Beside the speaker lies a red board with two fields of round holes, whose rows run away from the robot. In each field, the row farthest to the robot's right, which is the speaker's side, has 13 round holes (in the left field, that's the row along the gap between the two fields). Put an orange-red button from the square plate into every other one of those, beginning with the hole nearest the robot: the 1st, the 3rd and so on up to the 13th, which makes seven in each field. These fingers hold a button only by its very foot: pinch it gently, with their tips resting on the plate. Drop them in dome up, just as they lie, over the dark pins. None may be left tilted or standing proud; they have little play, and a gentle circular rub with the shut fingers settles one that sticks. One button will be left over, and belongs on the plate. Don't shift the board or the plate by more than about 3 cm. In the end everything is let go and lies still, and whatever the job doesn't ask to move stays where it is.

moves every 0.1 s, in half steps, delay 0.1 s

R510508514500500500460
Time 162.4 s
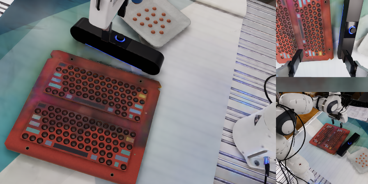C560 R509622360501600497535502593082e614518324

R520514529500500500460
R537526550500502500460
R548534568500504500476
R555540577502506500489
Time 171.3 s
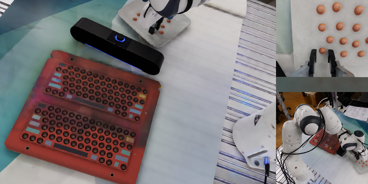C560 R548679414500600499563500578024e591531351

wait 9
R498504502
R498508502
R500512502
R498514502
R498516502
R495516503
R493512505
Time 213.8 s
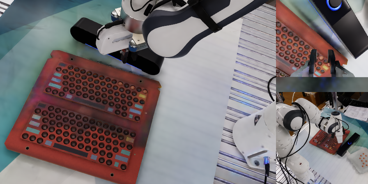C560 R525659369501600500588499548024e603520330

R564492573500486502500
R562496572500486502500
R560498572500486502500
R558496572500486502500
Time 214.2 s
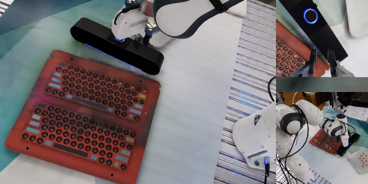C560 R534658382501600500584499554024e607520332

R555496573500484502500
R553498573500484502500
R551498577500486502500
R547498578500486502500
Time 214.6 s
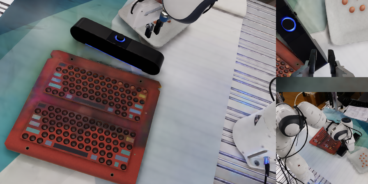C560 R543658393501600500580499560024e608520334

R544498582500486502500
R542500581500486502500
R540504583500486502500
R539508585498488502500
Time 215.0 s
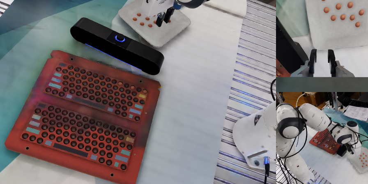C560 R551657406501600501575498566024e609520337

R537516585498488502500
R537522585498488502500
R534536580498490502500
R530550578498490502500
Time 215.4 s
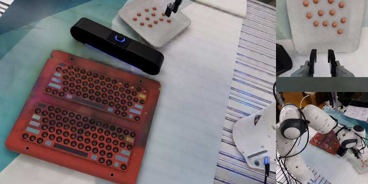C560 R559658418501600501571499570024e607522342

R522568566500494502500
R515576557
R505570545
R497566532
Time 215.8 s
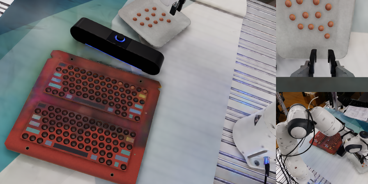C560 R564666425502600499569499572024e602526348

R488560524
R487552518503500507500
R487546516503500507500
R490540515503500507500
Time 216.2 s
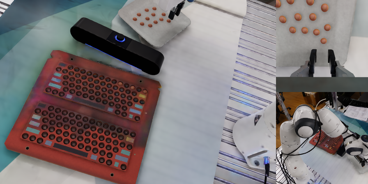C560 R565673427503600498569499573024e597529352

R490534515503500505500
R490526515503502505500
R488522512505502507500
R488520510505502507500
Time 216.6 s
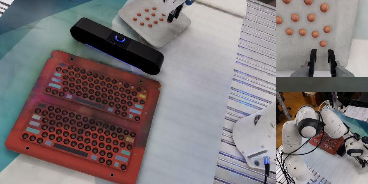C560 R565676428503600498568499573024e595531354

R488520514505502507500
R485520518503502505500
R485520518503502505500
R485518516503502505500
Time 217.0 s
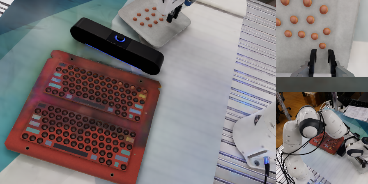C560 R564677429503600499568499573024e595532355

R488516510503502507500
R491512509503502507500
R491512507503502507500
R491510507503502507500
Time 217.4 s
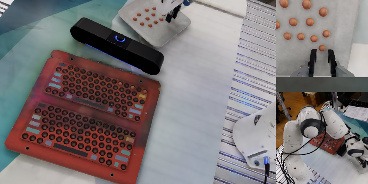C560 R564678429502600499568499573024e594533356

R493510505
R495508503
R498504502
hold
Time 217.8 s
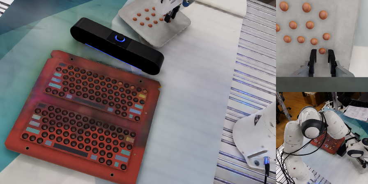C560 R563679430500600500569500573024e594533357

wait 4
R500502500
R500504498
R502508498
R502512498
R502514498
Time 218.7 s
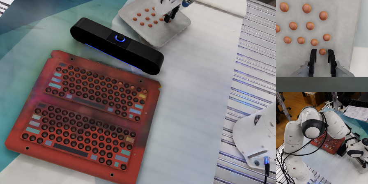C560 R562680430500600500569500573024e594534357

R502514498
R502512498
R500508498
R500504500
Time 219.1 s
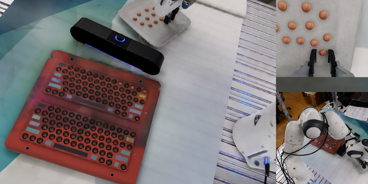C560 R563681430500600500569500573024e593534358

hold
hold
R500502500500500498487
R500502500500500498487
R500502498500500498494
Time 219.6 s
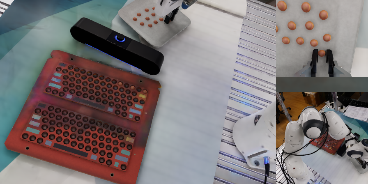C560 R563681430500600500569500573014e593534358

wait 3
R500496498500500498506
R500490498
R499460496
R499432494
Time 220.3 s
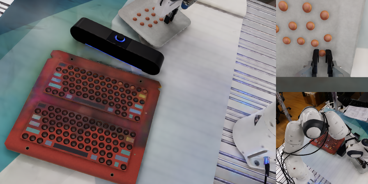C560 R562681430500600500568500573014e593533357

R493406483500506500500
R488388470498510500500
R482388449496512499500
R478398430496514499500
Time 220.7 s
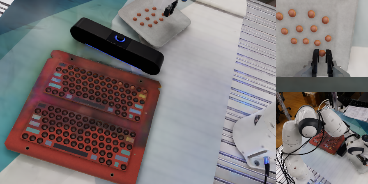C560 R558670430500600502570499571014e596530352

R473418413496516499500
R471436402496516499500
R469456398496516499500
R469468398496518499500
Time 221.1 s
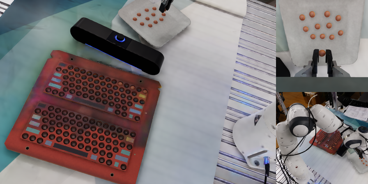C560 R551661420500600501575499567014e601525344

R469478400496518499500
R467482400496518497500
R465484401498516498500
R462484403498516498500
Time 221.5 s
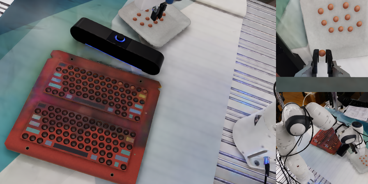C560 R543660407500600501580500560014e602523339

R462482403498516500500
R464482405500516500500
R466482408500518500500
R465484410500518500500
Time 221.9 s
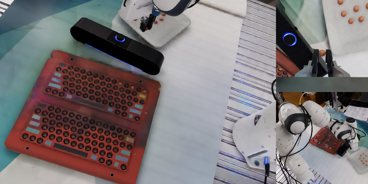C560 R534660394500600500584500555014e602522336

R465484412500516500500
R463484411500516500500
R463486413500516500500
R463486413500518498500
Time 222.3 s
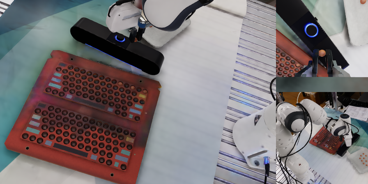C560 R526660381500600500588500548014e601522333

R463490415500516498500
R462492419502516498500
R461504423502514498500
R458516429502514498500
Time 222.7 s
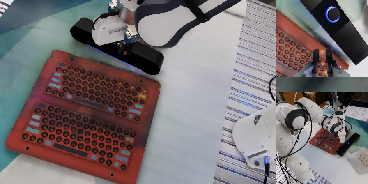C560 R519660368500600499591501542014e598522330

R461538439502510498500
R467550454502508498500
R474550470500506498500
R482548485
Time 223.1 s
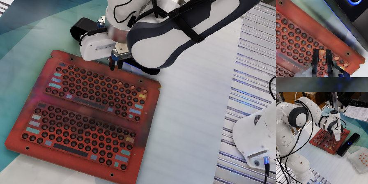C560 R513666358500600500592500539014e594524329

R487542494
R490536496
R493532495
R493526493
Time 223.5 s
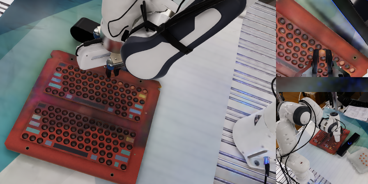C560 R512672358501600500592499539014e588527330

R493520493
R493512493
R495508495
R497504495
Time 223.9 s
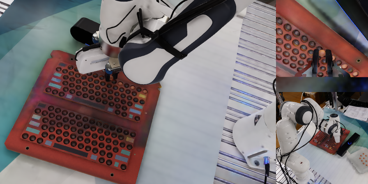C560 R512676357501600500592499539014e585529330

R492504497
R488506498
R488504498
R490502498
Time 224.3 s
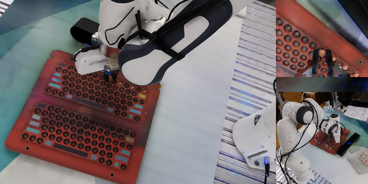C560 R511677358501600500592499539014e584529331

R494500499
R496498497
R496498497
R499496496
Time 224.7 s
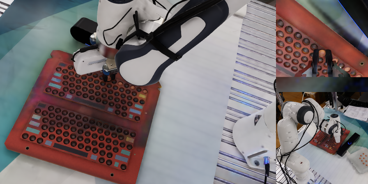C560 R510677358501600500592499539014e583530331

R498496498
hold
hold
hold
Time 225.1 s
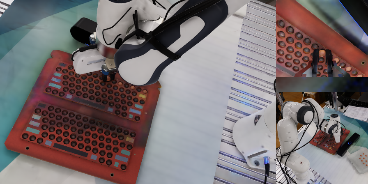C560 R510677357500600500593500537014e583530331

hold
hold
hold
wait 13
R502502500
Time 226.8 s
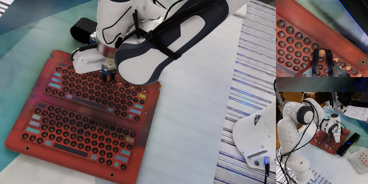C560 R510677358500600500593500537014e583530331

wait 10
R502500500502500500514
R500500500502500500509
R502478502
R501456504502498500500
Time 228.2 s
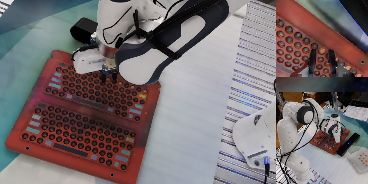C560 R510677357501600500593500537024e584529331

R505430517502494500500
R512410528502490500500
R523408550502484500500
R532414568502480500500
